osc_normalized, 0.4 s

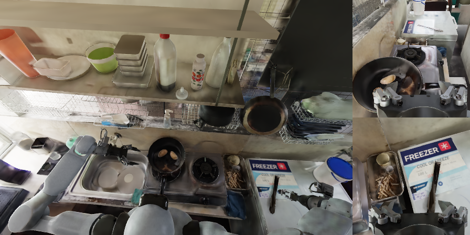R 235 -660 535, 47 -8 -88, -25 -97 -5, 90. L 360 175 559, 12 -82 -56, -99 -14 0, 84. Camera -56 -66 1383, 68 4 -73, 8 -100 2

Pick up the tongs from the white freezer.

[-0.052, -0.196, -0.142, 0.010, 0.091, -0.159, -1.00, 0.013, -0.303, 0.131, 0.229, 0.024, -0.067, -0.65]
